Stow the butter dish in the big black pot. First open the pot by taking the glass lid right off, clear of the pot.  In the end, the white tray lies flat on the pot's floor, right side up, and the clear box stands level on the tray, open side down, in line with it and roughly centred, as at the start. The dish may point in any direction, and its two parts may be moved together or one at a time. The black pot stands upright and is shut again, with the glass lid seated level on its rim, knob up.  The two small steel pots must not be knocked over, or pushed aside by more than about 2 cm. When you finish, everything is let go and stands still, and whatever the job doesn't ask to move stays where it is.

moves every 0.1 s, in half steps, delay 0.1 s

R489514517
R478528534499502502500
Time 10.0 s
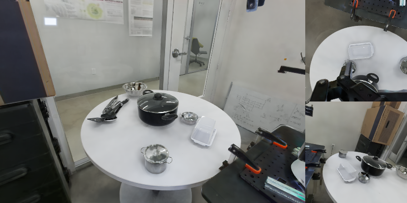C526 R568491365524597508438521424082e642436284

R464544553499504504500
R459554568498506506500
R458556576498508506500
R457556578498508506500
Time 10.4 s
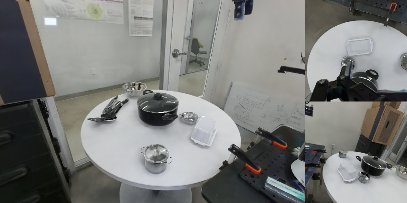C526 R563496371521597508438520424082e639434288

R455556577499508504500
R455554577499508504500
R467536558501508503500
R465534562501508503500
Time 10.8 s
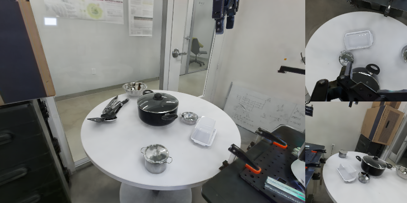C526 R557506381519598506436516425082e632430296

R463532567500508504500
R457536578500508504500
R466528564501506503500
R465532568501506503500
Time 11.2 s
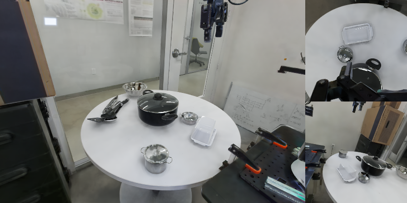C526 R552512388516599505434514426082e627427302

R462534571501506503500
R456540579501508503500
R466530566502508501500
R464534570502508501500
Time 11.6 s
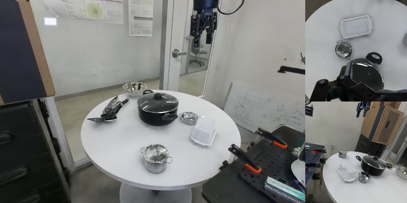C526 R546518396514599503433512427082e621426310

R460536575502506501500
R455540581501506503500
R466530566502506501500
R464534570501506503500
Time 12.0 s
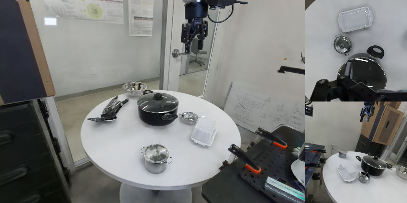C526 R541525403512599503431510428082e615426319

R460538575501508503500
R456542584503508503500
R467532569502506501500
R463536572502506501500
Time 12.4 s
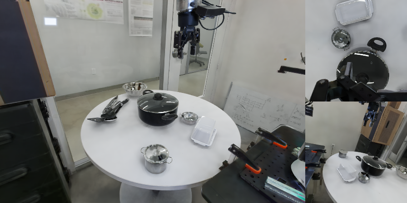C526 R536531411510600502430508429082e609427328

R460538575501506503500
R455544583503506503500
R465534568502506501500
R463538572502506501500
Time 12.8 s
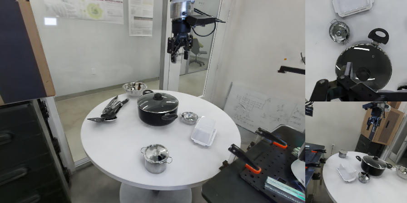C526 R531537419508600501429506430082e604429336

R459540576501506503500
R454544585503508503500
R464534570503506503500
R463540572503506503500
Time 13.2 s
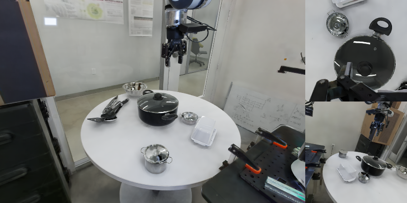C526 R526544427506600500427504432082e599433345

R461546573503506503500
R456552579503506503500
R466540564502506501500
R470548559501506503500
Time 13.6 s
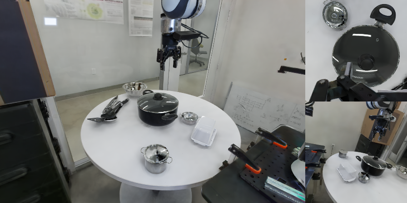C526 R521551434503600500426502433082e594438353

R475550553501506503500
R477548547503506503500
R481546544503506503500
R483538538503506503500
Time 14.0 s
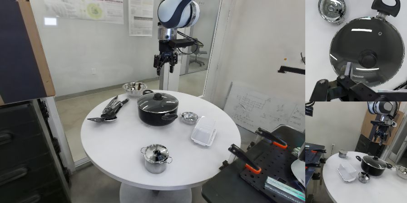C526 R518559439502600499425501434082e590443359

R486530531502506501500
R490522526502506501500
R491518522
R494516521
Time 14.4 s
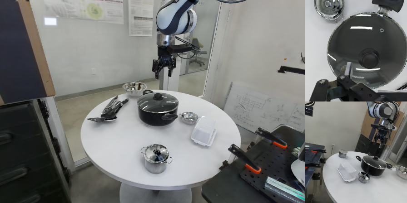C526 R516564441501600499424500434082e588446362

R495516519
R496516520504504501500
R496514520
R497508518
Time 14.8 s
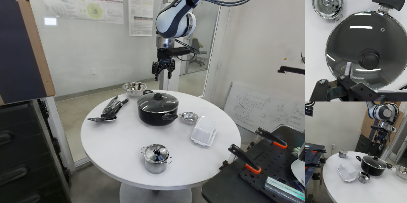C526 R516567442501600499424500435082e588447363

R498502516
R498498516
R498496516
R499498514
